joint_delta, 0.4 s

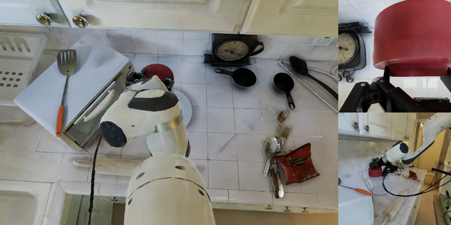R joints 18 7 -16 -121 -96 162 112, 696 25 231, 78 -30 -56, 35 93 0, 74. Camera 261 16 887, 41 -3 -91, -8 -100 -1

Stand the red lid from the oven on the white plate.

R525529514461474381640460
